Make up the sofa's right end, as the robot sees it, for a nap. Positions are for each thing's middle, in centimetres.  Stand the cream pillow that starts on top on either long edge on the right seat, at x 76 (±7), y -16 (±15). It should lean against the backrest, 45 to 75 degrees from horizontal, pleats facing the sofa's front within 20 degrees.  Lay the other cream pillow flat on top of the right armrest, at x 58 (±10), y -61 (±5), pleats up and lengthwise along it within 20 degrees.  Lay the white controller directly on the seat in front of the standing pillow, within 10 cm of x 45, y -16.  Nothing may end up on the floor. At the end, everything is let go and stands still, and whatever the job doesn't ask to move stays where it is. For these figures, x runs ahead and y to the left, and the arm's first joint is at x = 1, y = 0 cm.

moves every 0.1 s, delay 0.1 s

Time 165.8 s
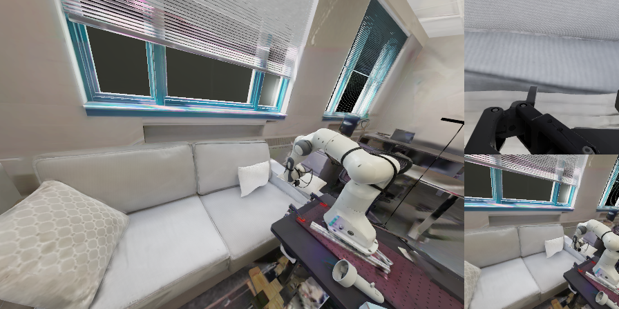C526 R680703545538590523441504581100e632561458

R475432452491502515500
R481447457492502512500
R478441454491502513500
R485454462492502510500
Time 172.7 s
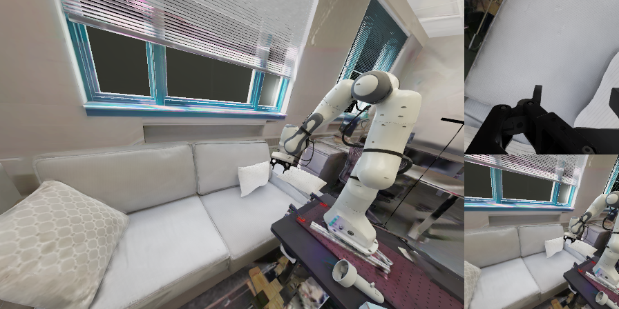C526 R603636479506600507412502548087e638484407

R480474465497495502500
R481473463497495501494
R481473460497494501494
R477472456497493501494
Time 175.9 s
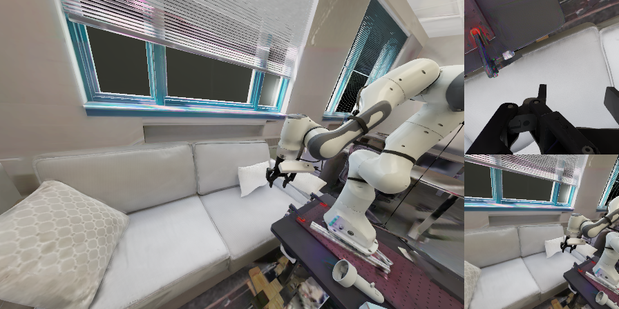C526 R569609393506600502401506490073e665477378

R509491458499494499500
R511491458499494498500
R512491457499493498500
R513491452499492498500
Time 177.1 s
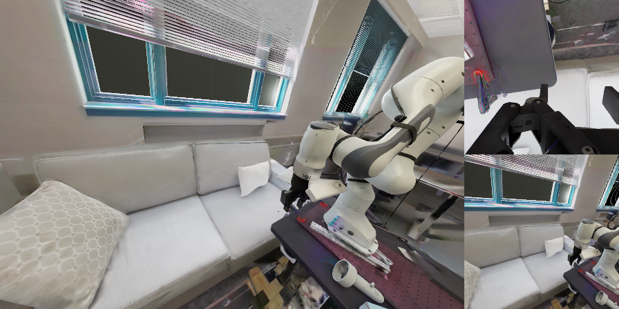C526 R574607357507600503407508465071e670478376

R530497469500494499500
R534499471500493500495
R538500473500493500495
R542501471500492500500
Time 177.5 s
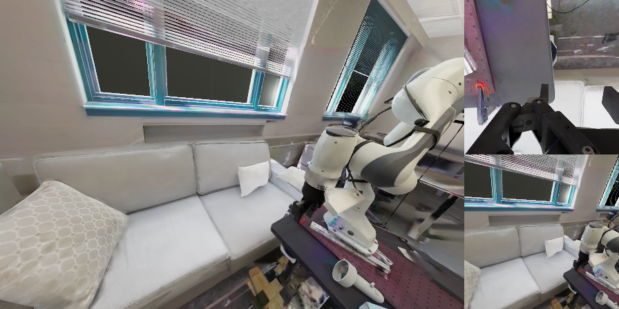C526 R580608346508600504410509457068e673478376

R537500478501494501500
R539501480501494501500
R542502481501494501500
R546503480500493501500e541513508
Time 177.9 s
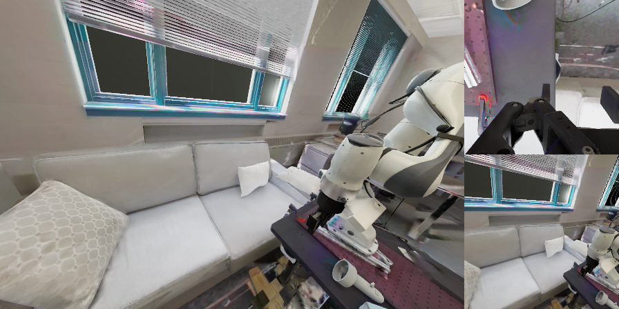C526 R589609337508600505414509449066e678479378

R539502485501495501500e537512507
R540502487501495502500
R542503488501494502500
R546505485501494501500
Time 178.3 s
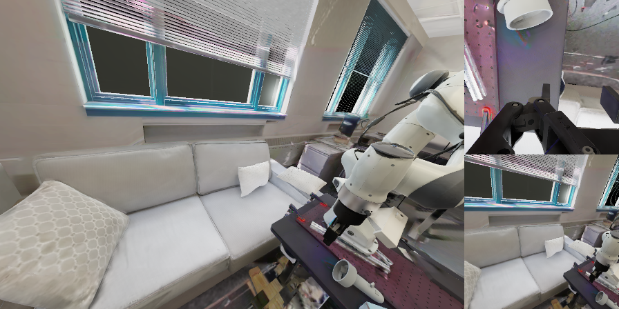C526 R600610330507600505418509443066e683481379

R539504490501495502500
R539504490501495502500
R540504489500495502500
R544506486500494502500
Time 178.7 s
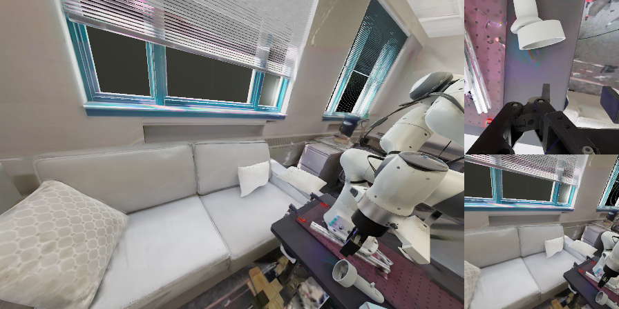C526 R611612324506600506422509437066e687483383

R536504490500495502500
R536505489500495502500e525512513
R536506488500495502500e523512511
R540507485500494502500
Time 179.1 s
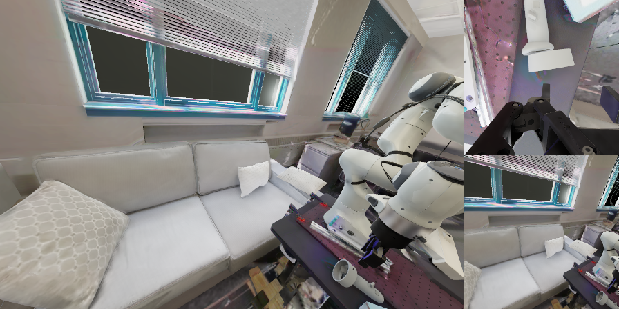C526 R620614319506600506427509433066e690484386

R532505490501495503500
R533508490500495503500
R534511488500495503500
R536514486499494502500
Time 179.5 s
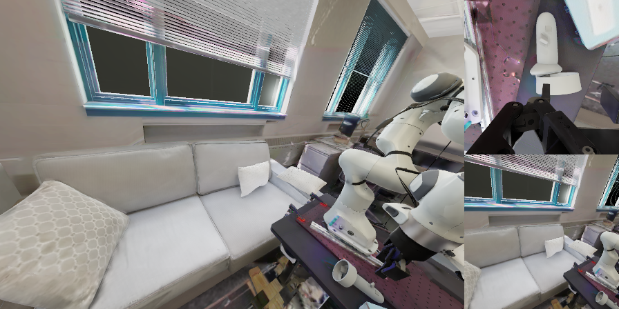C526 R632616314505600508432509427066e692485388

R530513488499495502500
R522519496
R513522502
R509525507e498498488
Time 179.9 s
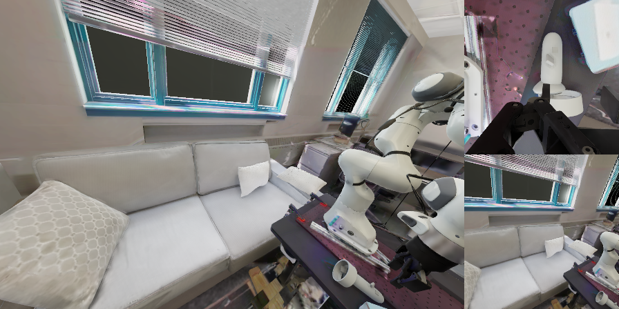C526 R641619310502600508436507423066e692485388

R506524509e498498488
R504521509
R501517508
R499514507
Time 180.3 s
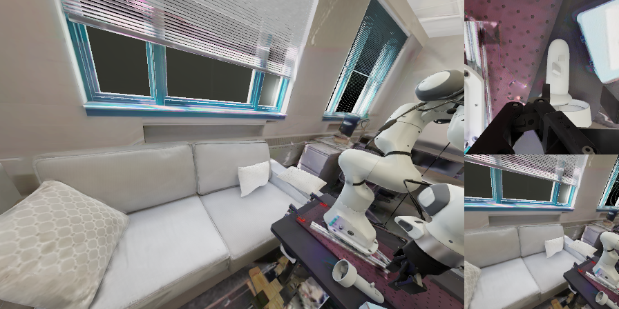C526 R644625312503600508436508423066e690484386

R499513507
R499513507500500501500
R499513507
R498511506
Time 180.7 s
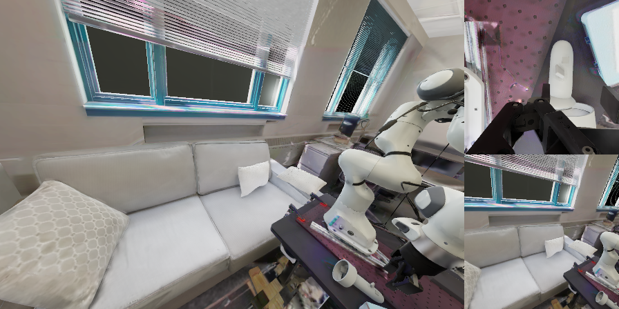C526 R645628313503600508437508423066e688483384

R497508505e506502494
R497505504e508503496
R496504504
R495502503
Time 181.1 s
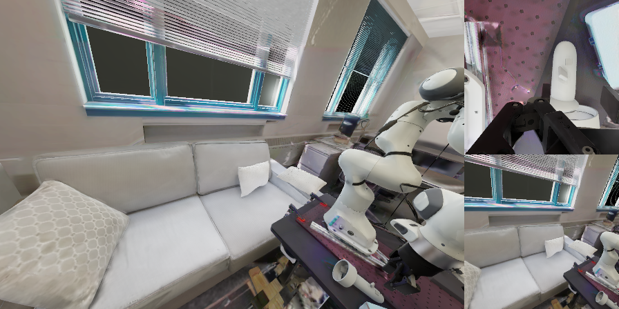C526 R645630313503600508436508423066e687483382

R495502503
R495501503
R495500503
R496500502
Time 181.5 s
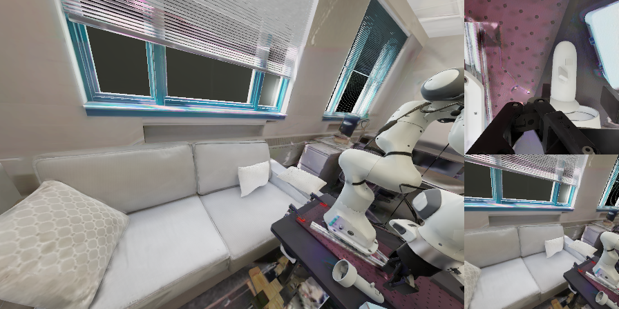C526 R645631314503600508436508424066e688483381

R497499502
R498499501
hold
hold
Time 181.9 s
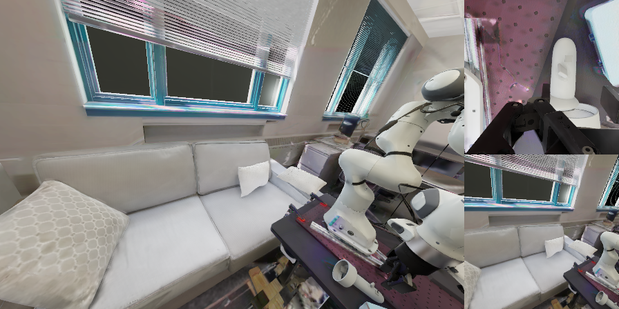C526 R644631314502600508436507423066e689483382

hold
hold
hold
R502500500
R502500500
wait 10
R500513502500500499494
R500523503500500499494
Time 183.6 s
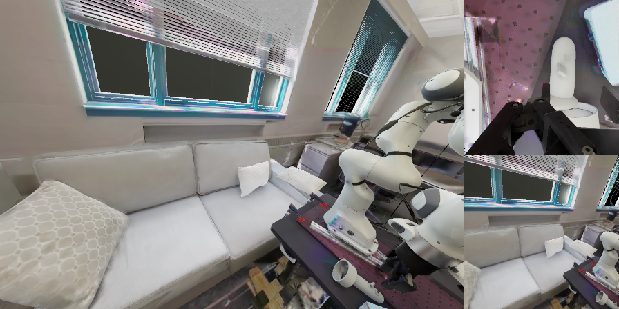C526 R644630314502600507436507423066e689483382

R499531504500500499495
R499527503
R500525501
R499522498500500498500
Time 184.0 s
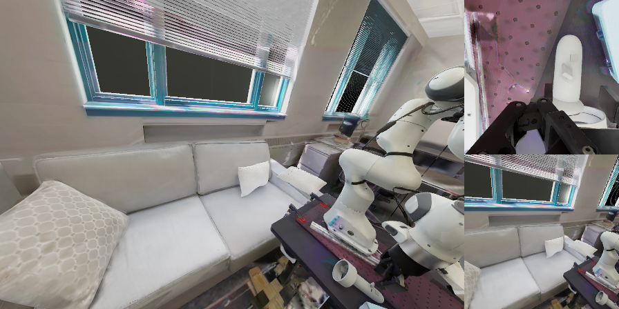C526 R644636316501600508437507423060e684481376

R499521497
R500519497
R502517496e460497474
R503514495e462499478
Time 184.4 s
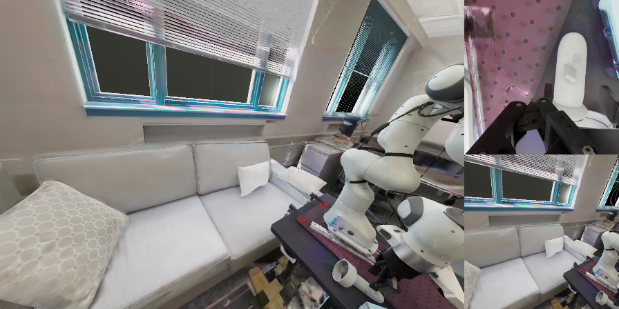C526 R643641317501600509437508422060e675480368

R502513495
R501511494
R503509493
R504505491497501498500
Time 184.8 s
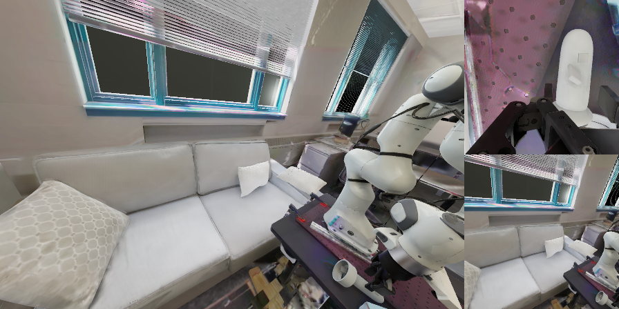C526 R642646319501599512438510422060e666480361

R505502488496501498500
R504499487496500499500
R503498486495500500500
R502497485495500500500
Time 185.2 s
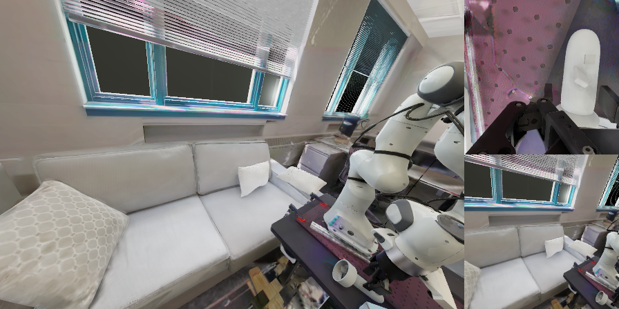C526 R643647320503599513437511423060e661480360

R502497486495500500500
R502498489496500499500
R502499493
R501499496
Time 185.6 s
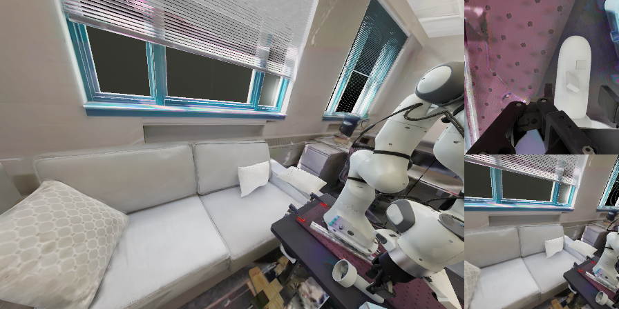C526 R643647317502600509438508422060e660480360

hold
Re504500499
Re506500499
R498500501
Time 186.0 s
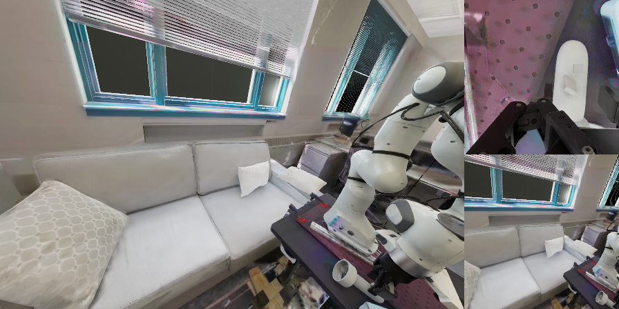C526 R644646316504600508437508423060e658479360

hold
R498500501
R497500501
R497501501
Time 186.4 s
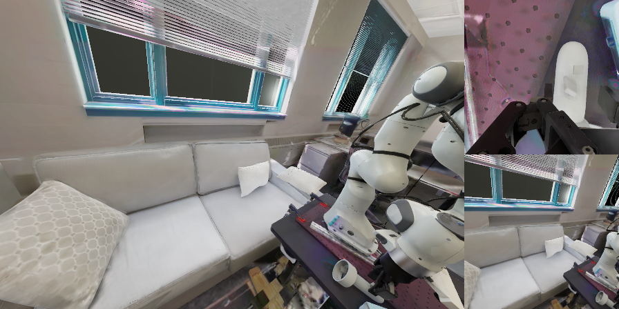C526 R644646316504600507437508423060e659479360

R496501502
R497501501
R497500501
hold
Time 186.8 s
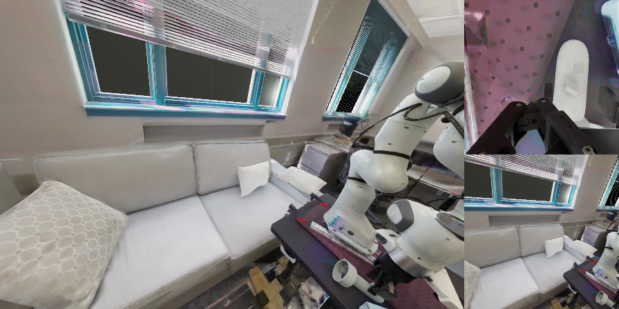C526 R644646316503600508438508422060e660480360

hold
hold
hold
hold
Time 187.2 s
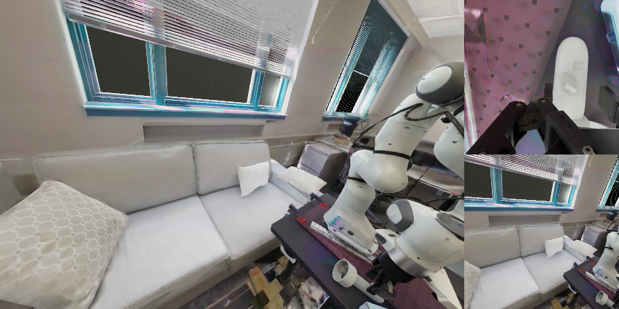C526 R643647317503600508437508422060e660480360

R502500499
R502500499
R502500499
R502500500
R502500500
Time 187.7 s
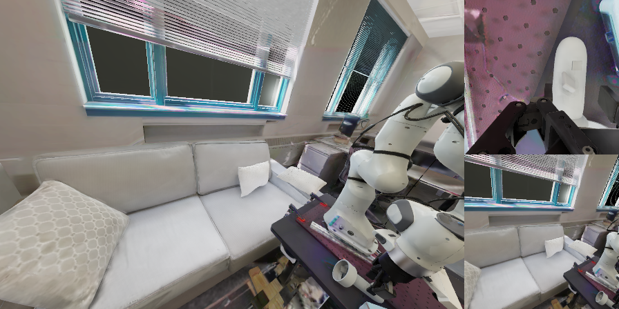C526 R643646316503600508438508422060e660480360

hold
hold
hold
R501507500
R501512500
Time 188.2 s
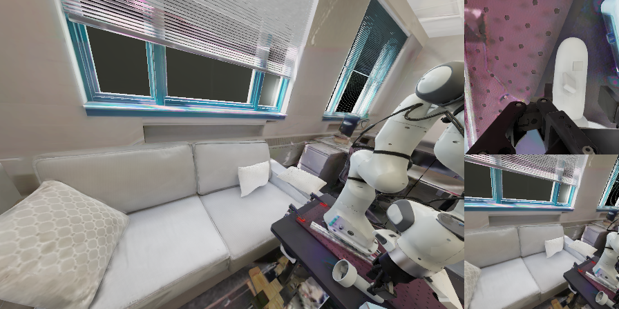C526 R643646316503600508438508422060e660480360

R500516501e526512468
R496516501e527512470
R493517502e528514467
R491517502501499504500
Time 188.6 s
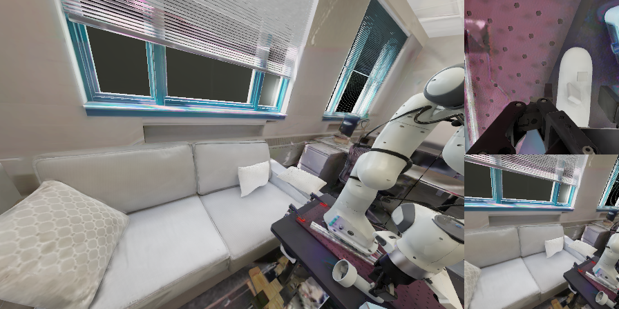C526 R646649316506600508437510423060e663481356

R489516501501499504500
R489514499501499504500
R489514498500499504500
R489512498500500504500
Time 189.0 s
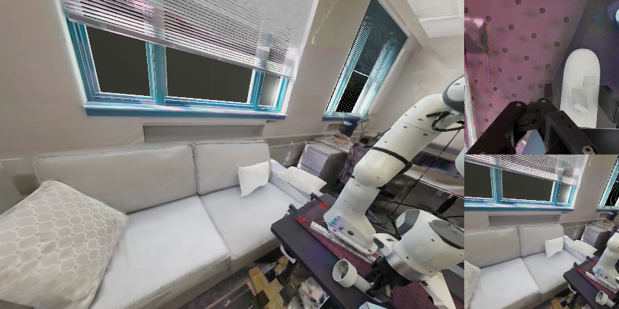C526 R646652317505599509438511422060e668484350

R489509498499500503500
R488506498499500503500
R500500500500500500500
hold
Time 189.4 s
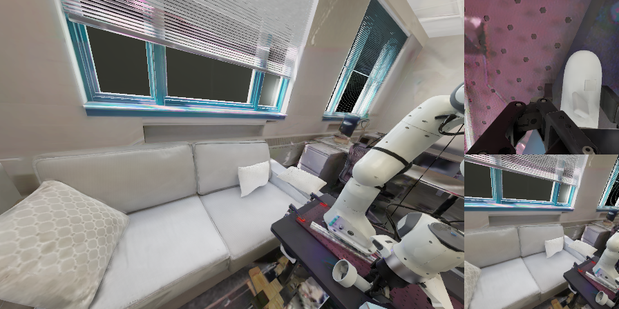C526 R646654317505599510438511422060e670485347

R500499500
R500498500
R500497500
R499497501
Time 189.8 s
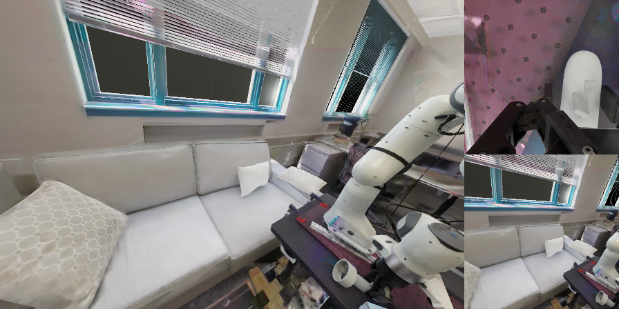C526 R646654317505599510439511422060e670485347

R499497501
R499497500
R499497500
R496495500499501500495
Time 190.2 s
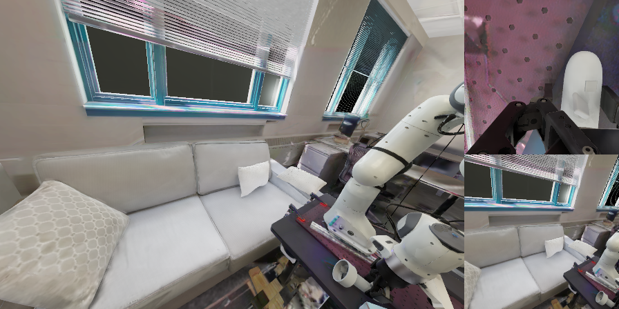C526 R646654317505599511439512422060e670485347

R493492499499501500495
R494493500
R497495501
R500497503
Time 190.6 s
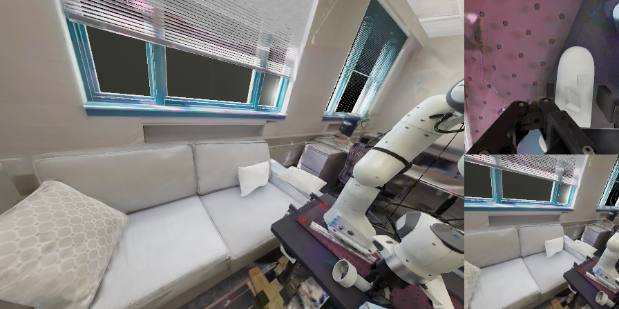C526 R645653317505599511439511422055e669485348

R501498503
R500498503
R500498503
R500498502
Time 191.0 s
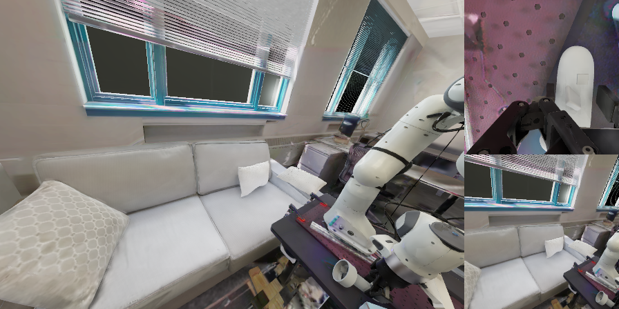C526 R645653317506599510438511422055e668484349

hold
hold
hold
hold
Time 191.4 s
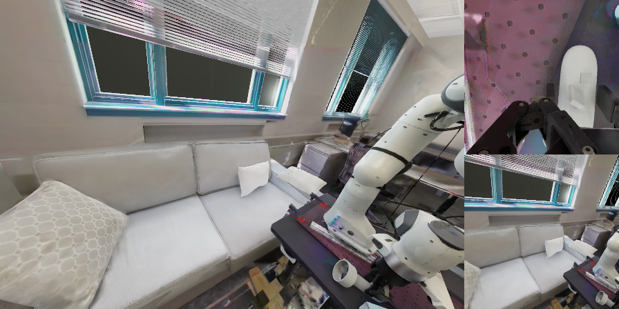C526 R645652317506599510438512422055e667484350

R498500499
R498501500
R498501500
R498501500
R498501500
hold
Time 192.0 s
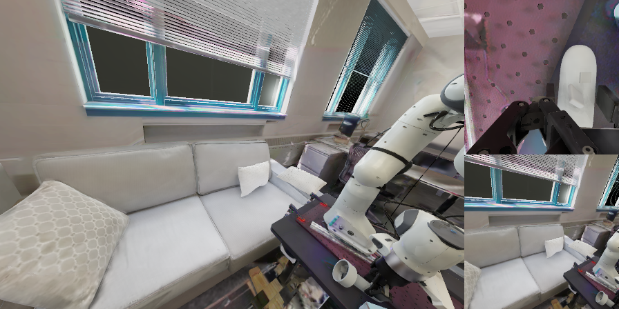C526 R645652317506599510438511422055e667483350

R499501500500500501460
R500501500500500501460
R500501500500500501460
R500501500500500500460
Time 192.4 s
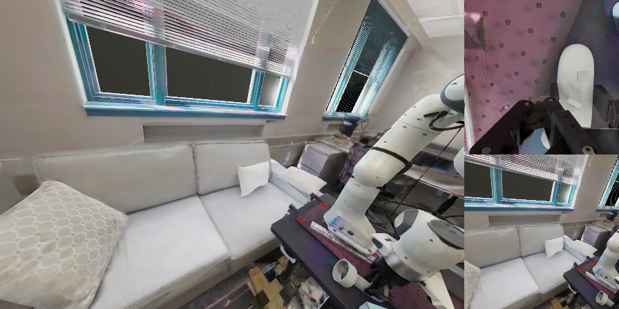C526 R645652317506599509438511422044e667483350

R500501500501500500460
R500501500501500500460
hold
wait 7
R500501500501500500514
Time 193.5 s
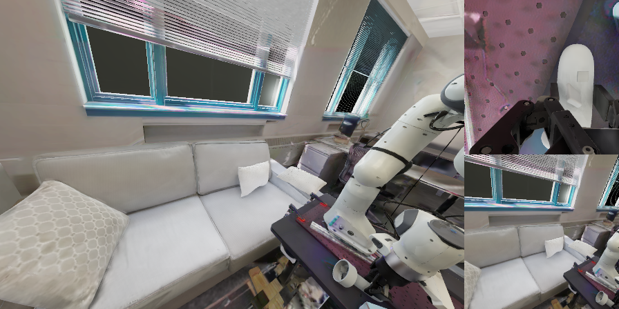C526 R645652317505599509438511422044e667483350

R500501500501500500511
R500501500501500500511
hold
hold
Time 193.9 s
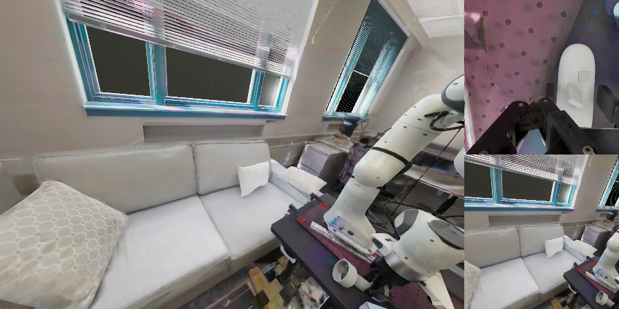C526 R645652317505599510438511422056e668484350

hold
R500500498
hold
hold
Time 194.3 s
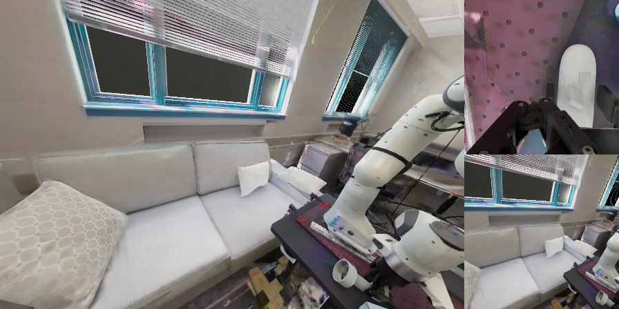C526 R645652317505599510438511422055e668484349

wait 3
R499501500
R500504500
R500506501
R500507501
R500508501
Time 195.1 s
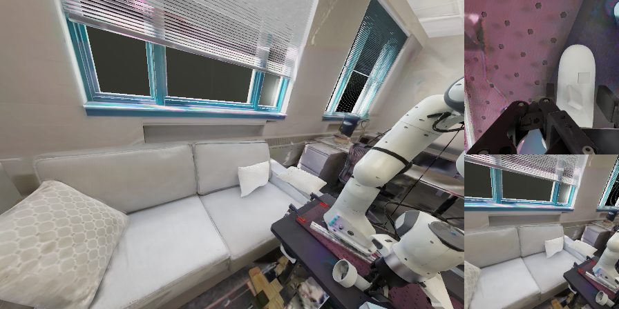C526 R645653317505599510437512423055e669484349

R500509500e515509487
R500507499e514508489
R500505499
R500500500500500500500
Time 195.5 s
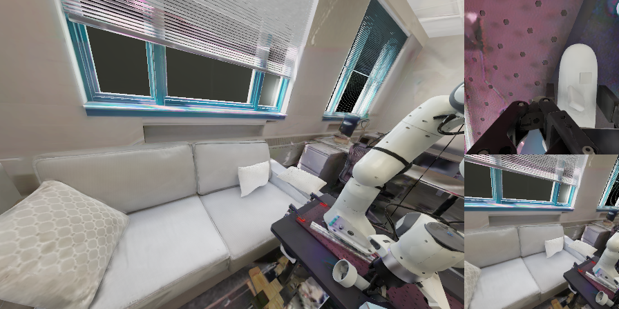C526 R645654318506599510437512423055e670485347

hold
R500499500
R500498500
R500497501
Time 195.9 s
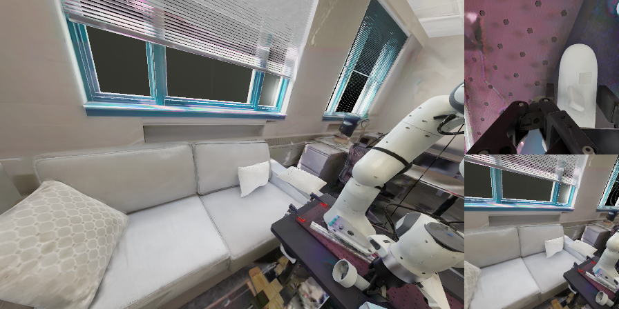C526 R645654318506599510437512423055e669485347

R500497501
R501497501
R503497501500500500460
R503497501500500500460
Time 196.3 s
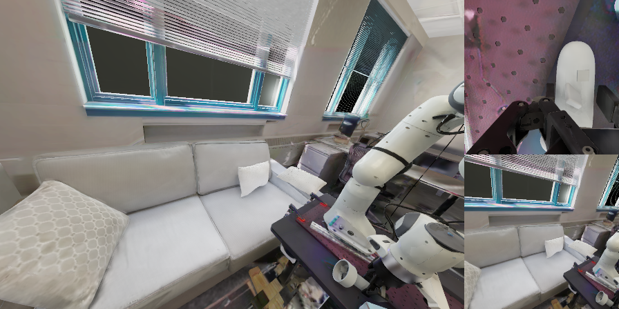C526 R644654318506599511437512423053e669485347

R504497501500500500460
R504498501499500500460
R504498501499500499460
R503498502499500499460
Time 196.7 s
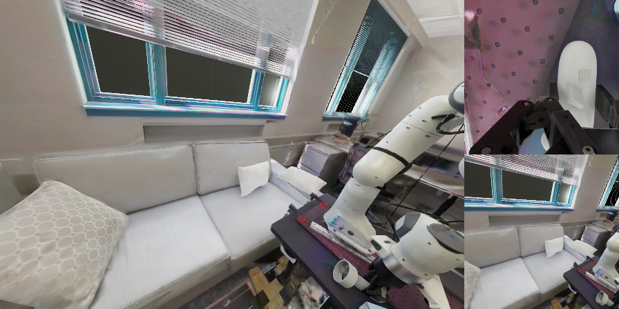C526 R644654317505599511437512423045e670485347

R502498502
R502498501
hold
hold
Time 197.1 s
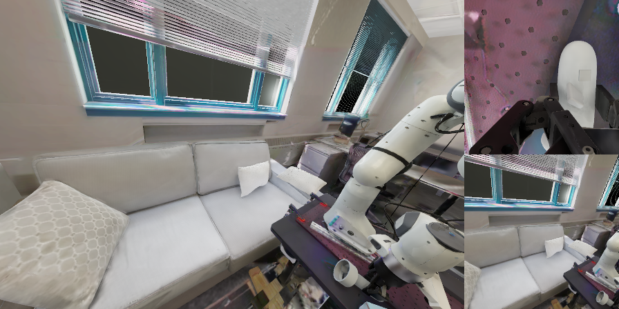C526 R645653318506599511437512423045e669485348

hold
hold
R498500500
R498500500
R498500500
R498500500
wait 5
R499482499503500500490
R499464499505500499490
